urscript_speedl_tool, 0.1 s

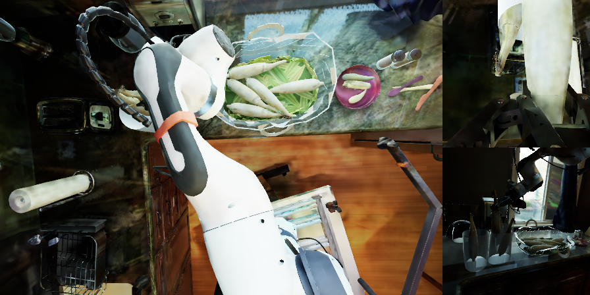R -296 558 119, -81 55 -20, 23 -1 -97, 36. Camera 1066, -7 100 -6, 100 7 0

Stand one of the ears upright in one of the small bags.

speedl(in_tool([0.104, -0.002, 0.076, 0.00, 0.00, 0.00]), a=5)
rq_move(255)
